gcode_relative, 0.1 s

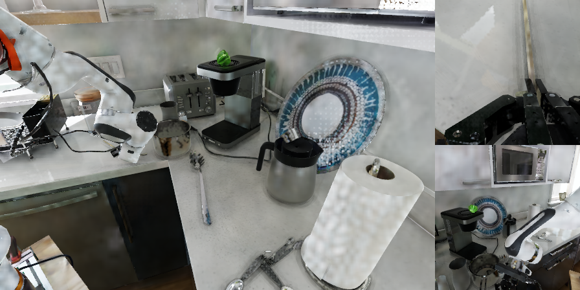R 483 292 19, 3 75 -67, 100 -4 0, 7. Camera 127 -544 548, 64 56 -52, 64 -77 -3

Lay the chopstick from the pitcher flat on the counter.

G91 G1 X0.0 Y0.0 Z0.0 A0.0 B0.0 C0.0 S0.3
